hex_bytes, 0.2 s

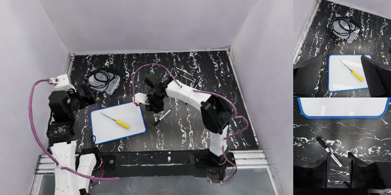R 26 891 444, -38 92 -9, -24 -1 97, 36. L -304 679 408, -12 37 92, 96 -18 20, 88. Camera 968, -2 87 50, 100 2 0

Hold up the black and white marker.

6BC7D07A78AC7F16D4967800800800800800800000
